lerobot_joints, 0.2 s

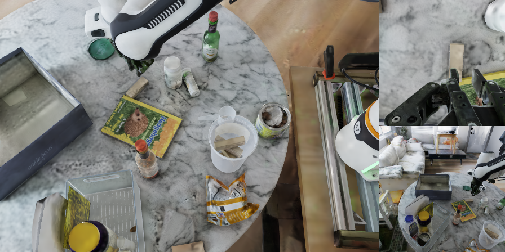R joints -7 27 -8 -110 5 139 -73, 613 -162 95, 1 -3 -100, -82 57 -3, 22. Camera 428 365 816, 3 -45 -89, -100 -7 0
{"j1.pos": -7.3, "j2.pos": 27.0, "j3.pos": -7.6, "j4.pos": -109.5, "j5.pos": 4.9, "j6.pos": 138.9, "j7.pos": -73.2, "grip.pos": 26}

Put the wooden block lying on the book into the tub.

{"j1.pos": -8.8, "j2.pos": 29.4, "j3.pos": -6.6, "j4.pos": -106.8, "j5.pos": 6.2, "j6.pos": 137.0, "j7.pos": -76.0, "grip.pos": 27}
